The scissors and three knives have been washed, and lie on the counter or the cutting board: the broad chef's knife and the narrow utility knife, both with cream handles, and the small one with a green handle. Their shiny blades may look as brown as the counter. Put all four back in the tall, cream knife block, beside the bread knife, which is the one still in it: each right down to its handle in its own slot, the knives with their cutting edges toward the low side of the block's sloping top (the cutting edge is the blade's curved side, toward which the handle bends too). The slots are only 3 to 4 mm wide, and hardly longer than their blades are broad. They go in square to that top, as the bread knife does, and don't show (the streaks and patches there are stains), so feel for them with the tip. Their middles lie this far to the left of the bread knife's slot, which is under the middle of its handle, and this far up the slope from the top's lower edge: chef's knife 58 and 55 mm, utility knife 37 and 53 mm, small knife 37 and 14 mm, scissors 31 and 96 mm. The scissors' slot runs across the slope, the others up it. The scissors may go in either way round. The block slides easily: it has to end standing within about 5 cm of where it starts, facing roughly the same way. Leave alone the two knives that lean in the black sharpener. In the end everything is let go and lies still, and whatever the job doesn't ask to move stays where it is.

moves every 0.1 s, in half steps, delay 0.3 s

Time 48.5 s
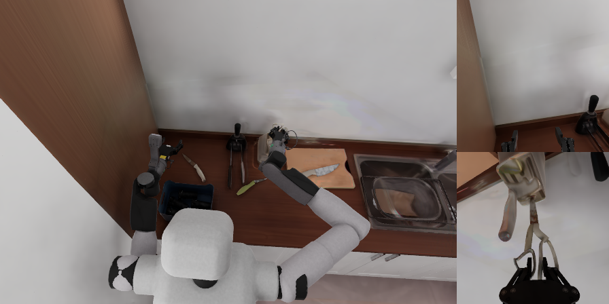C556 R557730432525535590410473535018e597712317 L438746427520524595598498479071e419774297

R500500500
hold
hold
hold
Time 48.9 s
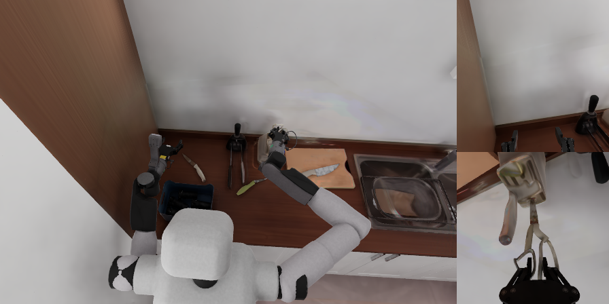C556 R557730432525535590410473535018e597711317 L438746427520524595598498479071e419774297

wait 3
R500502504
R500506509498502499490
R499508511
R500510509
R500506504
R500500500
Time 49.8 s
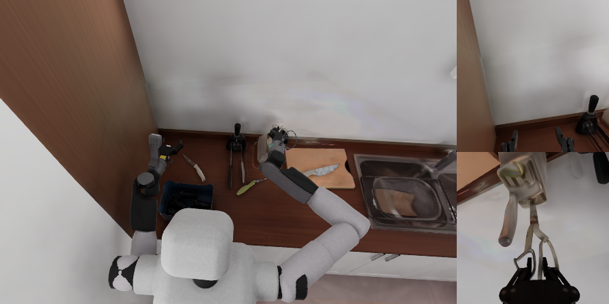C556 R557731434526536590411474536018e597711318 L438746427520524595598498479071e419774297

R500500500
hold
hold
R500514509
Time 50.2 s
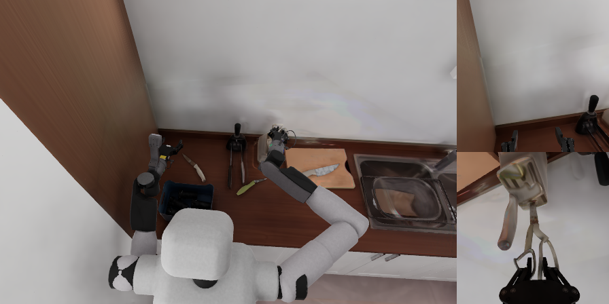C556 R557732434526536590411474536018e596712319 L438746427520524595598498479071e419774297

R501524516
R501528516
R500522513
R498520513
R499516511
R498514508
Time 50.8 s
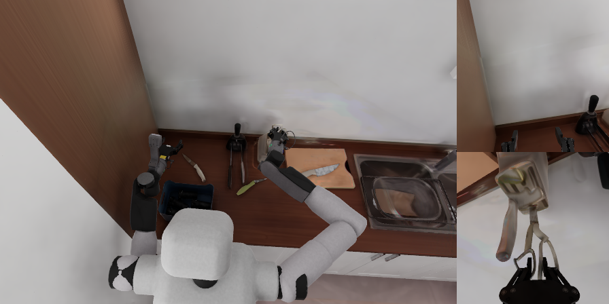C556 R557736437526536590411474536017e595713319 L438746427520524595598498479071e419774297

R499512506
R499514506
R498514508
R499510506
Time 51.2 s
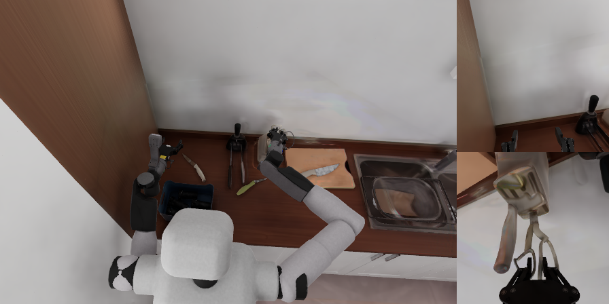C556 R557739438526536590411474536017e594714320 L438746427520524595598498479071e419774297

R499504502
hold
hold
hold
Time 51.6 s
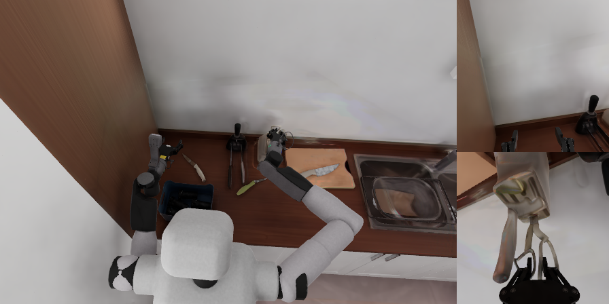C556 R558741439526536590411474536017e594715321 L438746427520524595598498479071e419774297

R499500502500500500514
R499500502500500500511
R497500501500500500509
R500498500
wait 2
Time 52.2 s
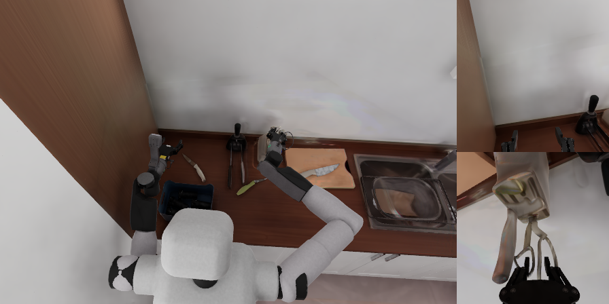C556 R557741440526536590411474536027e594715321 L438746427520524595598498479071e419774297

R495494482
R491486467
R484456446501498507500
R482428431502498514500
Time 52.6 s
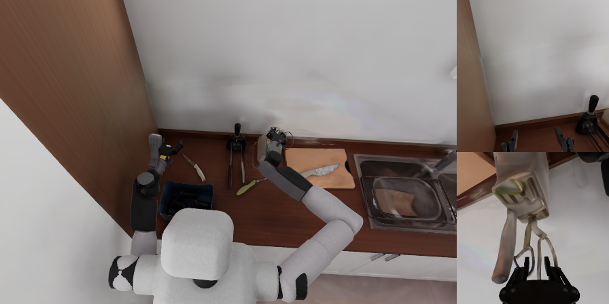C556 R557741438526536590411474537027e594714320 L438746427520524595598498479071e419774297

R473442450503496541500
R463474471502492570500
R471512482498492579500
R482536482494494577500
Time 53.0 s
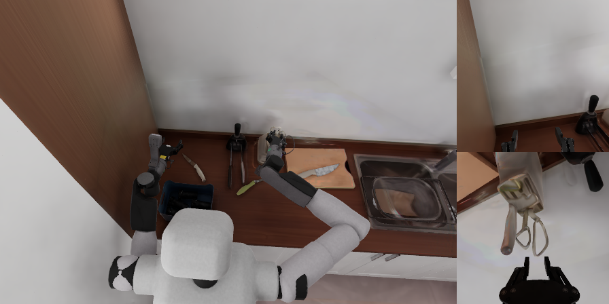C556 R552732428518539590415461535027e599713314 L438746427520524595598498479071e419774297

R484566483492498578506
R482584482490500577506
R480606477488504576508
R483614474488510576505
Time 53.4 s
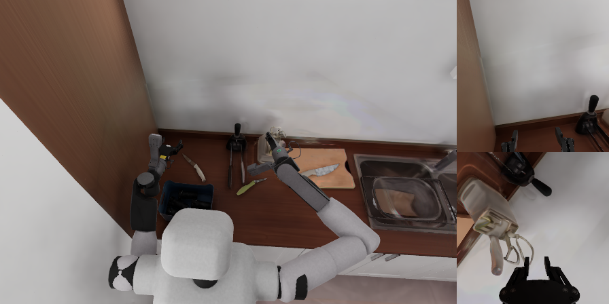C556 R544736425488542590449420531029e603716305 L438746427520524595598498479071e419774297

R479624466486516575508
R478628463484520575506e490564464
R472628456484524572508e482576467
R470626450483530574505
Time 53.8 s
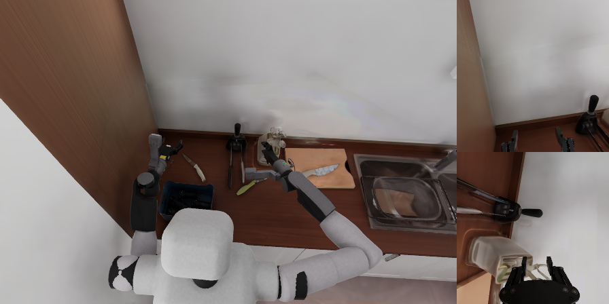C556 R538755421470535589502407537038e604724297 L438746427520524595598498479071e419774297

R468620445482538571507
R468610442483542567505
R464596441483546563508
R464584441482548562506
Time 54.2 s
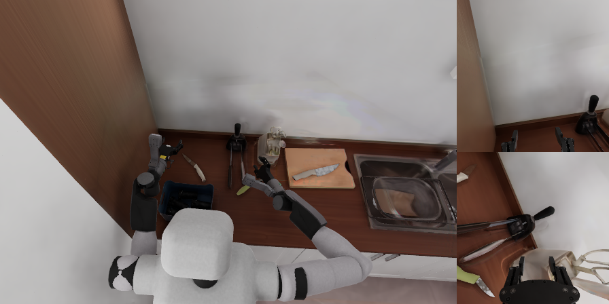C556 R534776413474527593555425537046e600739290 L438746427520524595598498479071e419774297

R461568446481552559500
R461558451481554558500e394600454
R454546461481556555500e369600460
R454548467474560554500
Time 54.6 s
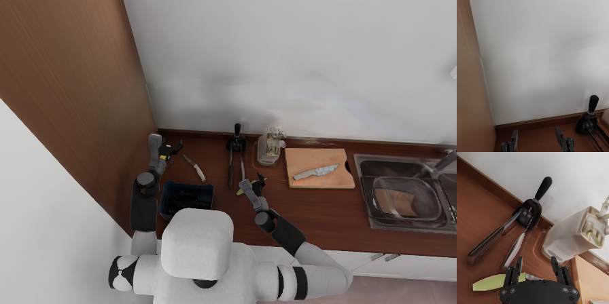C556 R529792403497531595590460516053e586756284 L438746427520524595598498479071e419774297

R454542480473552543500
R457538488473544534500
R471530495476534522500
R479522499481524513500e404514507
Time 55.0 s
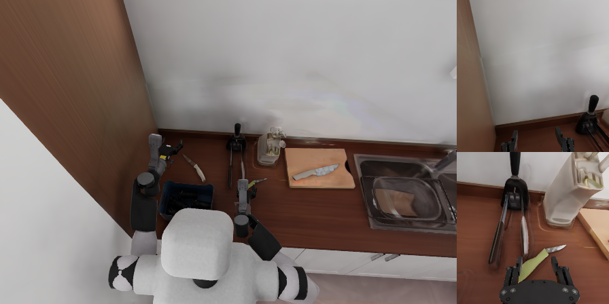C556 R522801397520548585598493481053e563772280 L438746427520524595598498479071e419774297

R491510500490512506500e443506499
R494506499497504505500
R499504497
hold
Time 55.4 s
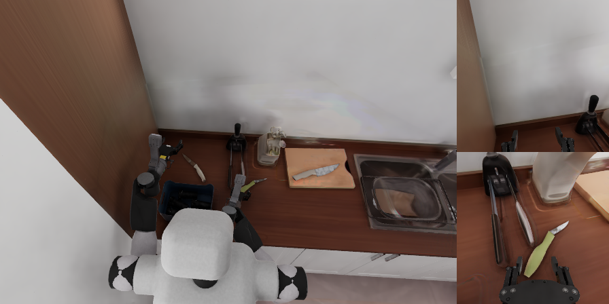C556 R518806396529561574593499464053e545776281 L438746427520524595598498479071e419774297

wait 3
R501518498
R499534497
R502538496
R501530498
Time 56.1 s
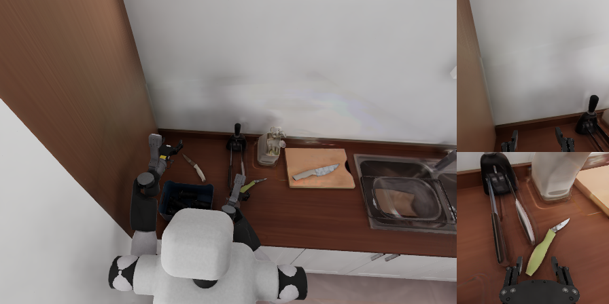C556 R517807396529561574593500464053e543777280 L438746427520524595598498479071e419774297

R503520499498500499491
R501516498498500499491
R512510497501500498487
R527504495503500499492
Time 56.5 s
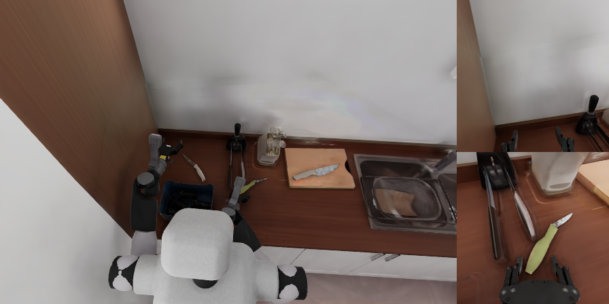C556 R518813395529561573593500464051e544777280 L438746427520524595598498479071e419774297

R542504496505500498487e522498477
R551504500506500496491e525498476
R542504500506500496490
R531504504506500496495
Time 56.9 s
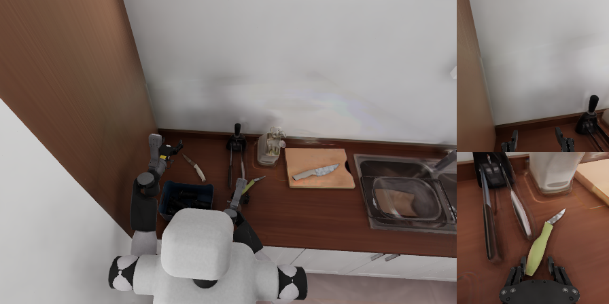C556 R522813395529559575593500464036e547776278 L438746427520524595598498479071e419774297

R515504501
R507502499
hold
hold
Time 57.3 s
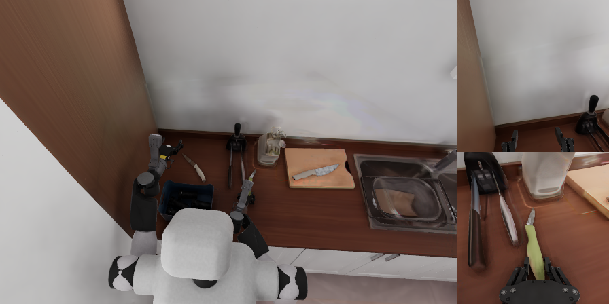C556 R528814396530556578593500464027e550776276 L438746427520524595598498479071e419774297

R503502499
R503502499
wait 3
R502502510500494500504
R504502520500486500500
R504506515498490499500
R504510506
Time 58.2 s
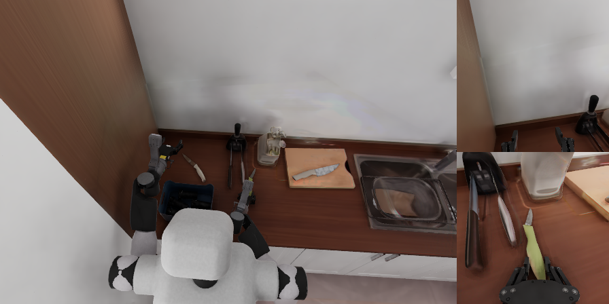C556 R528814396529555578594500465028e551776276 L438746427520524595598498479071e419774297

R499510502500498500470
R498508499500498500470
R497508496498498499478
R497508496497500501478
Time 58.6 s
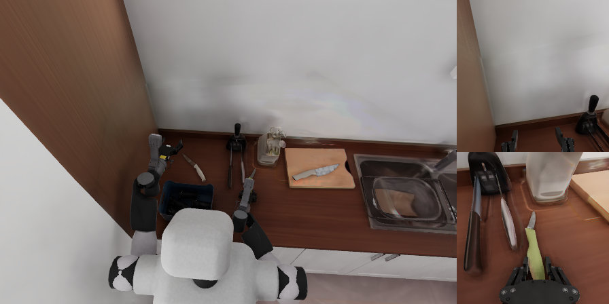C556 R529814399526555580595500469023e554775277 L438746427520524595598498479071e419774297

R497508496497500501478
R497496496
R497484496
R496468498
R497454501
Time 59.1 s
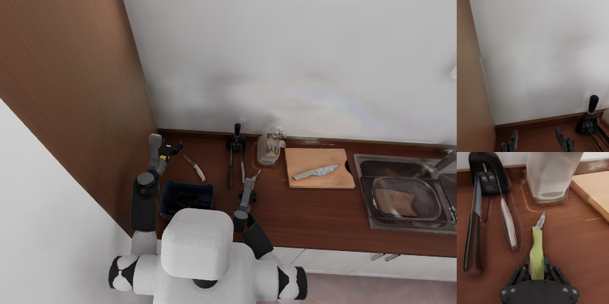C556 R529814399525555579595499470023e554775277 L438746427520524595598498479071e419774297

R498466504
R497482505
R498494504
R498494504
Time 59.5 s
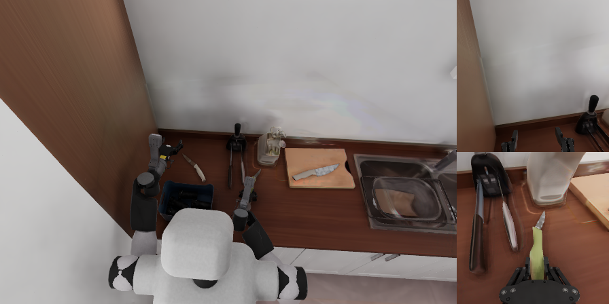C556 R529808398525556579595499470023e554775277 L438746427520524595598498479071e419774297

R498494504
R498494504
R498494504
R499494502
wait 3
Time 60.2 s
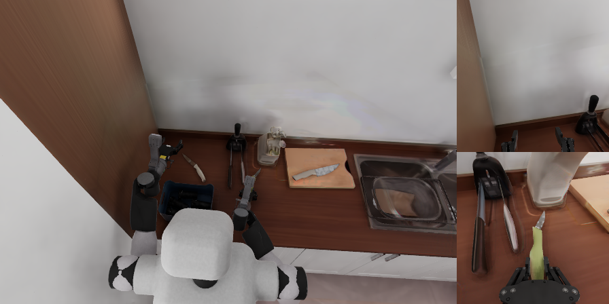C556 R529808398525556579595499470023e554775277 L438746427520524595598498479071e419774297

hold
R505486485500496518490
R508470469501490536490
R532450447500480551490
R544438435500470560490
R548432441498466559490
